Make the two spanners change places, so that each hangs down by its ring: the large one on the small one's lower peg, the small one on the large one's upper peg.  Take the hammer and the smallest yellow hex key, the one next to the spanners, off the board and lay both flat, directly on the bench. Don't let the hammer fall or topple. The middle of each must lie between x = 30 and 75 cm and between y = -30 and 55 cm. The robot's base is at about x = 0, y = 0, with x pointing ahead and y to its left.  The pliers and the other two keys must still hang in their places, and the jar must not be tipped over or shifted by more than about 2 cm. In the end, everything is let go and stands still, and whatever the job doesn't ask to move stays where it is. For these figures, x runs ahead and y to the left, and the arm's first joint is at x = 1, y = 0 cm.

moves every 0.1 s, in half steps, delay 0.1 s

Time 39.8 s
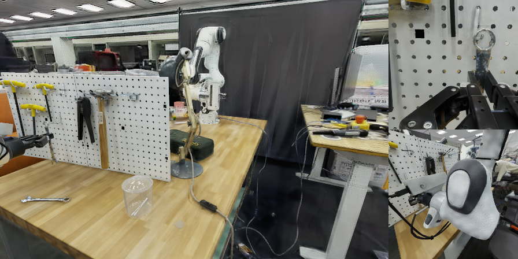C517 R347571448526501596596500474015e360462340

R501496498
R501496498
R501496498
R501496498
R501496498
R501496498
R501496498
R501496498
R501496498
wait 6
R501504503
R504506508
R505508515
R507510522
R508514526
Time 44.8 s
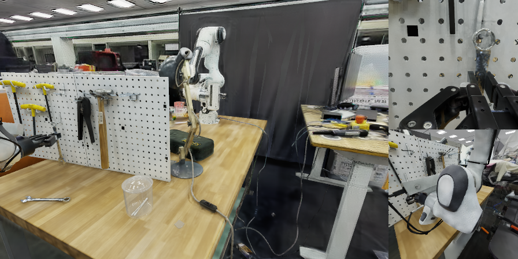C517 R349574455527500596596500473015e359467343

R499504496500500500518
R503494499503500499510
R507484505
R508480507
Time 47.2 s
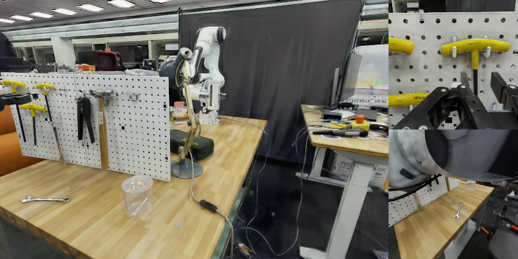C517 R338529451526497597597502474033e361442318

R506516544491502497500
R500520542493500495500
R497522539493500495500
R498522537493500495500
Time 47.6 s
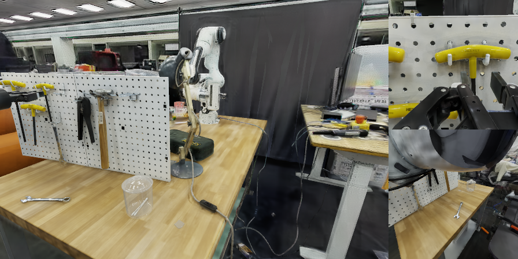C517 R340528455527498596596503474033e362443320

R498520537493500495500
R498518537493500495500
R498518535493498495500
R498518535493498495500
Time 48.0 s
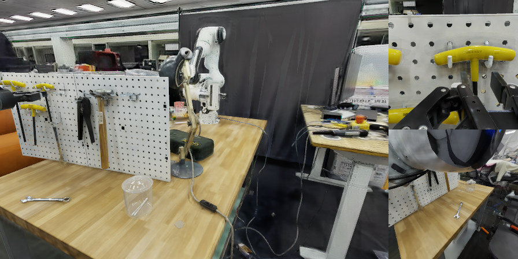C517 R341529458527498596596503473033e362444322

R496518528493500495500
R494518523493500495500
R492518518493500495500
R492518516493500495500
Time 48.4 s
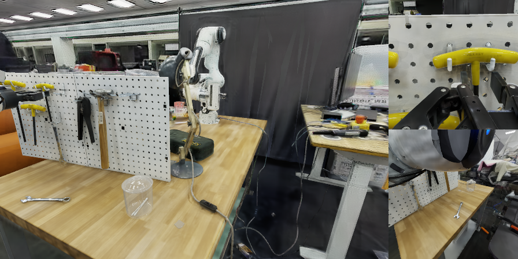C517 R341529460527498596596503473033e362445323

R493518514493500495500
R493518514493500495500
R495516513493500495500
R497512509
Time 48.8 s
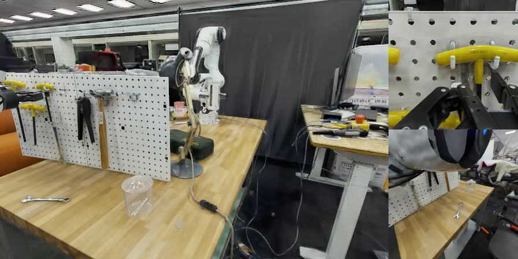C517 R340530461526499597597501474033e362446324

R501506504
hold
hold
hold
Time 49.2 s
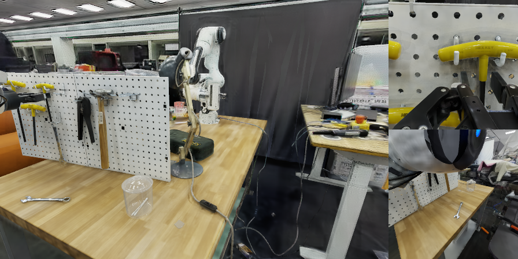C517 R340531463526500597597499474033e362447325

R501498496
R501498496
R499498496
R499498497
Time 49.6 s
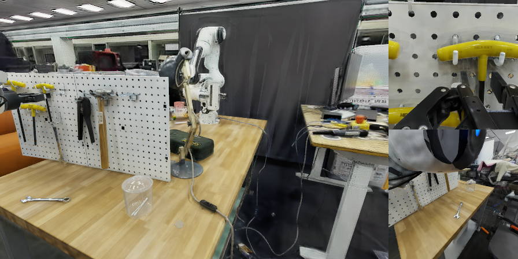C517 R340531462526500596596500474033e362447325

R499498497
R499498497
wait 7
R501498498500500500466
R501498498500500500466
R501498498500500500469
R501500498500500500479
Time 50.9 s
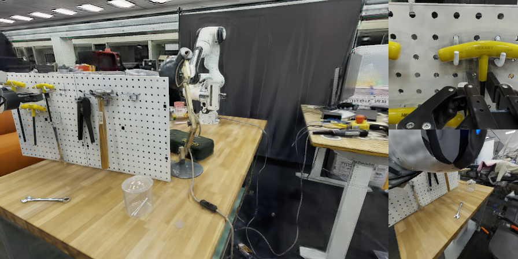C517 R340531462527500596596500473015e362446325

R501500498500500500489
R501500498500500500490
R501500498500500500490
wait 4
R501484496
R501466496
R497456484
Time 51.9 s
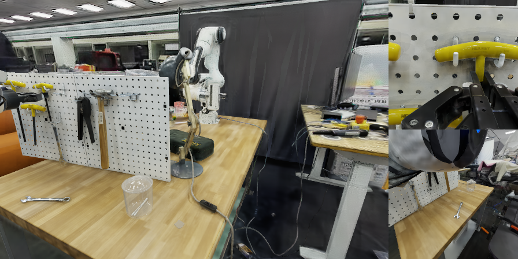C517 R340530462527500596596500473010e362446324

R493452472
R485466446
R480480423499500502490
R478492416
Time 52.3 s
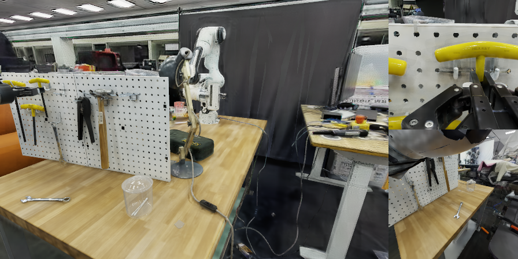C517 R339525458527501596596500473010e363443319

R483506409495508509490
R489516409490514518490
R493514423492514518490
R498522434488518523490
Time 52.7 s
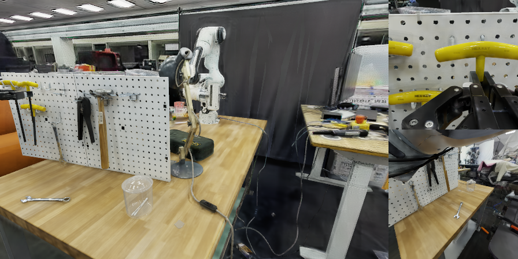C517 R336529444531510594595504468010e362439312

R501534441484522528490
R505546444477524534490
R502550446477526536490
R501550449477526536490
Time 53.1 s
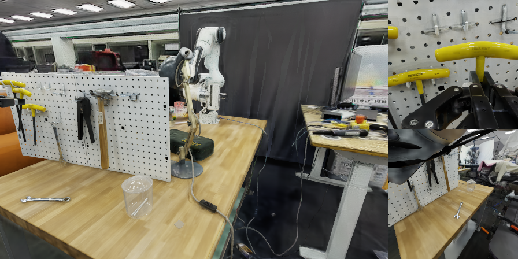C517 R336536434540526588588514455010e362437308

R501550449477526536490
R501554456475526536490
R502556458475526536490
R504558465475526536490
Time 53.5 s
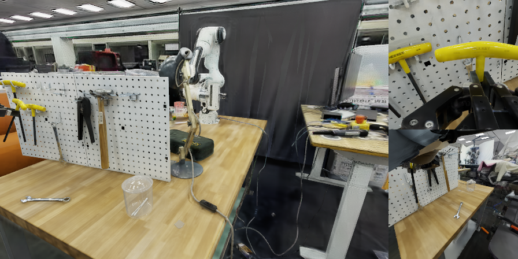C517 R336544427545544578578522442010e362436307

R504558472475526536490
R503560478473526535490
R501564484473526535490
R501568492472526537490
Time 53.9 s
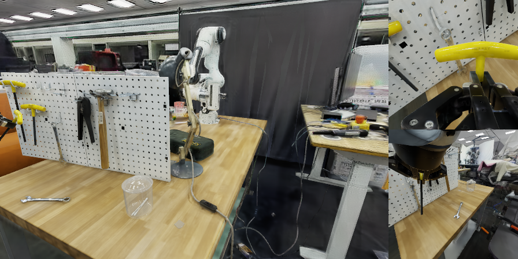C517 R337553420545563564564527428010e363436307

R498574499472526537490
R495580507472526537490
R493584514472526537490
R491588520472528537490
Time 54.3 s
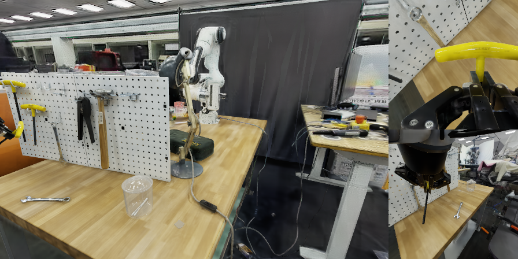C517 R337563416539579548548527416010e364437310

R490592522470528536490
R490594524470526536490
R487594525470526536490
R487594525470526536490
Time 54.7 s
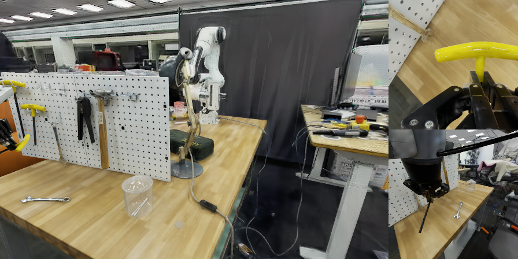C517 R337574415529591530530521407010e367441318

R487596525472526539490
R486596523472526539490
R486598523472526539490
R486600521473522535490
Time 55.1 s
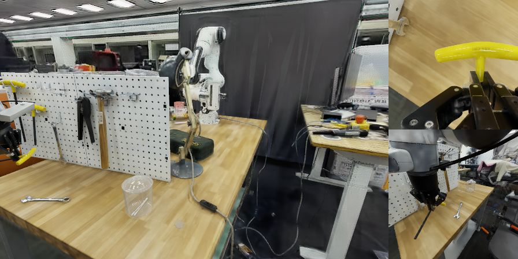C517 R336585416514598513513511401010e372448328

R486598521477518530490
R486578521484512522490
R485572518489508513490
R486564516493504508490
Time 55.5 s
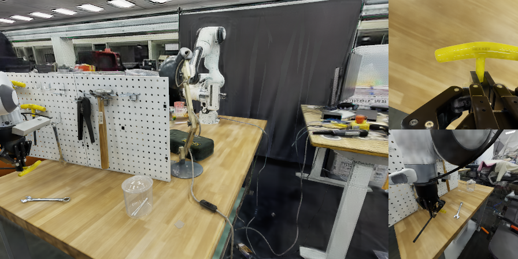C517 R336597417500600502502502400010e378456336

R487558514496500505490
R489548513
R495544513
R500542513
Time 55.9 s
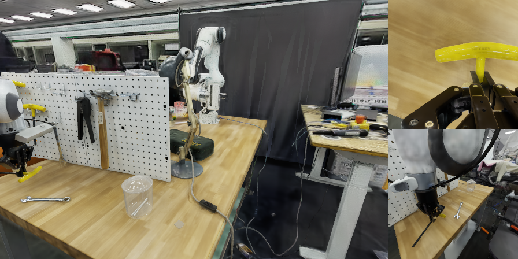C517 R334602417497600500501500400010e380460340

R502540513
R504542514
R504542514
R504538514
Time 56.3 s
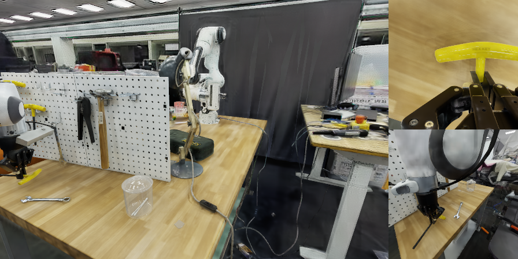C517 R334604417496600500501500400010e380461341

R504538514
R504536514
R504534512
R504530512
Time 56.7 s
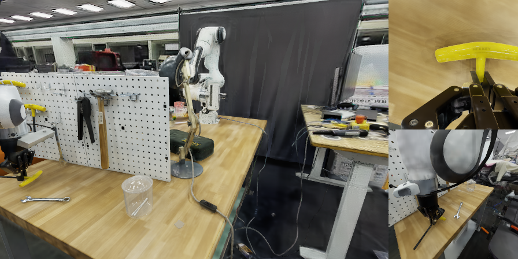C517 R334606417496600499501500400010e380463342

R504528512
R504526512
R504524512
R500522511
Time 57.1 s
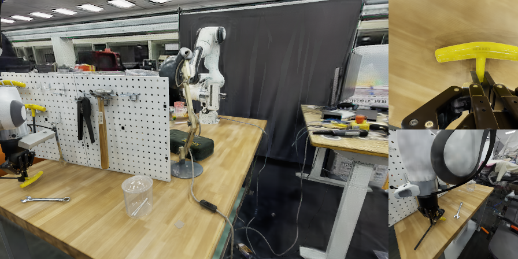C517 R335607417497600500502500400010e380463343

R499516508
R499508504
hold
hold
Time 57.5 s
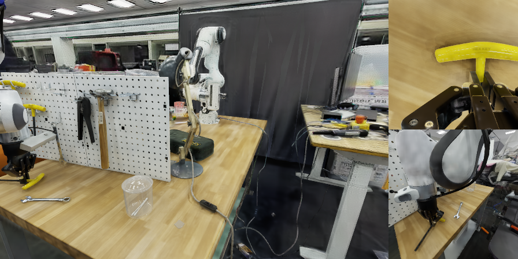C517 R334610418498600500502500400010e379466344

R503494499
R501496498
R501496496
R501496496
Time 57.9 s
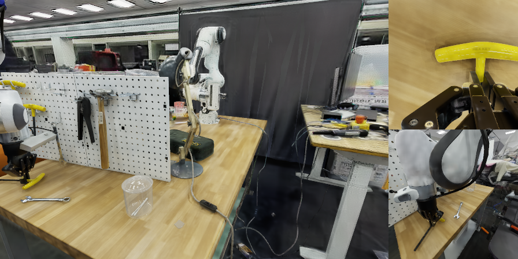C517 R334610419498600500502500400010e379466344

R501496496
R501496496
R501496496
R501496496
R501496496
R501496496
R501496496
R501496496
R502498494
R502498494
R502500494
R501500496
hold
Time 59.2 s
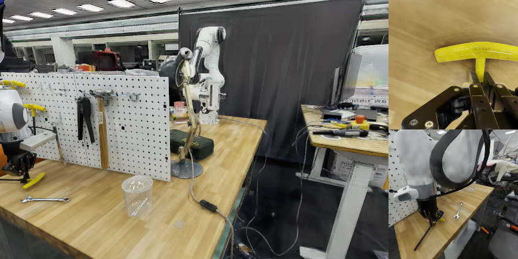C517 R335610419498600500502500400010e379465344

hold
hold
R500500500500502500526
R500500500500502500526
R500500500500500500525
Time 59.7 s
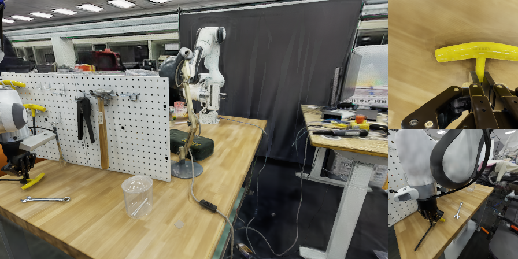C517 R335610418498600500501500400015e379465344

R500500500500500500515
R501502498500500500506
hold
hold
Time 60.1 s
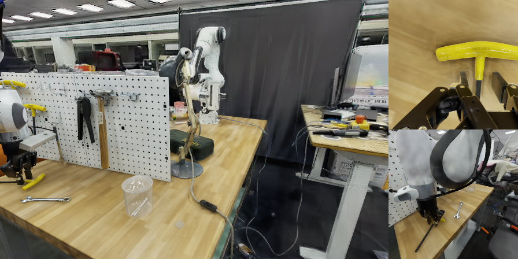C517 R335610418498600500501500400035e379465344

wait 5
R499476502
R499452502
R513420494
R529396483
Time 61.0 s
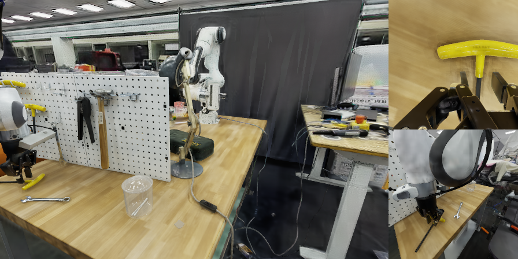C517 R335607419498600501501501400035e380463342

R553414463
R573442449
R577470442
R579490438496496501500
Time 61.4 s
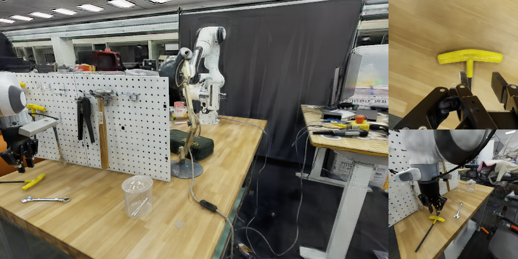C517 R344595415500600501499501400035e384454334

R573498443499496504500e516466459
R566500449501494504500
R568500452502494505500
R573498454503494503500
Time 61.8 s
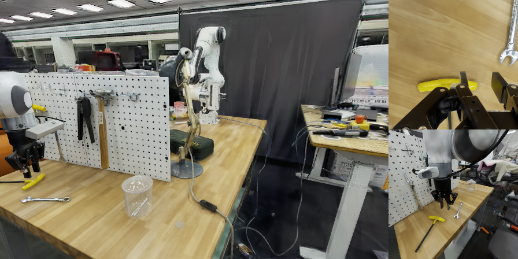C517 R355596407501600499499499400035e387450329

R575498456503496503500
R574498458
R568498462503496503500
R558496467503496503500
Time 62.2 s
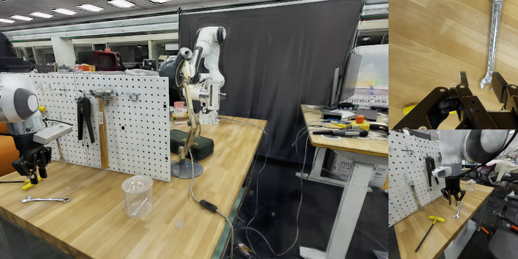C517 R367597400501600498499498400035e390447325

R546496476503496503500
R528494486505494504500
R522494493505494504500
R519496494505496504500
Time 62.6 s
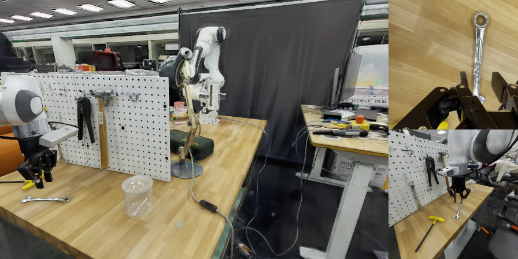C517 R374597395502600498499498400035e392445321

R520496496503496503500
R520496498503496503500
R517496500504496506500
R516496501504496506500
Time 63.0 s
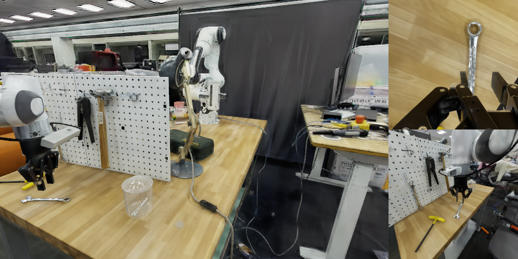C517 R378597393502600498499498400035e392444320

R516496501505496504500
R514496503505496504500
R507496505505494504500
R504496508505494504500
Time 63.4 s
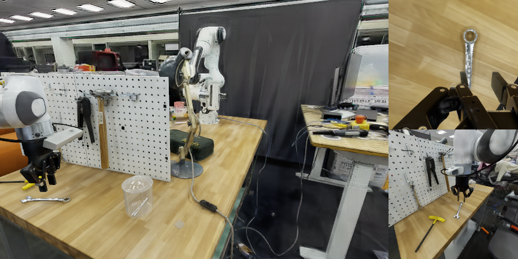C517 R380597391501600498499498400035e393444319

R500496511505494504500
R500494513503496503500
R500494513503496503500
R500496513503496503500
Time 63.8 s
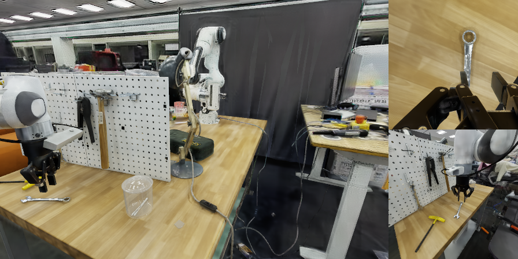C517 R380597391501600498499498400035e393444319

R500496511503496503500
R499498508
R501500504
hold
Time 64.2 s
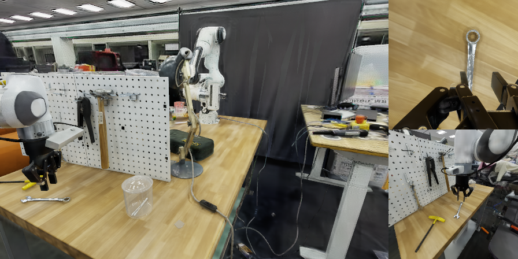C517 R380597392500600500501500400035e393444319

hold
hold
hold
R499520504
R498538506500502500500
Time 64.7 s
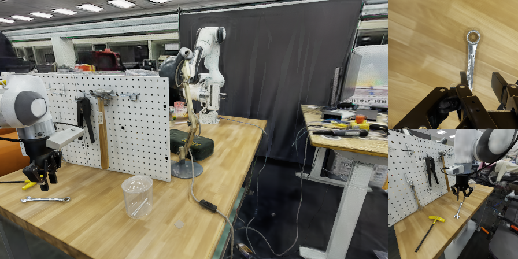C517 R381597392500600500501500400035e393444319

R496538505
R494548506
R495550509
R496550511500506500500
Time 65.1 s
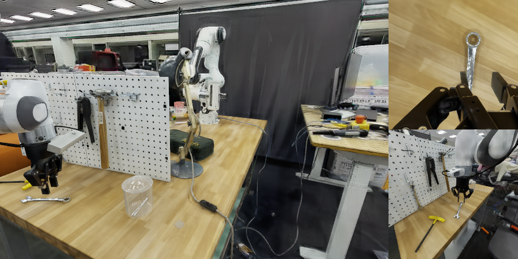C517 R381600391500600500502500400035e393445321

R495540513500506500500
R494536513500506500500
R494534513
R494532511
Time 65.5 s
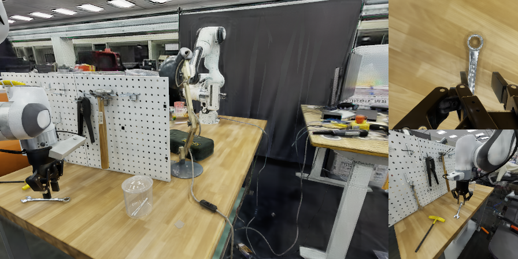C517 R381605392500600500502500400035e394448325

R494532511
R494532511
R494530511
R495528509
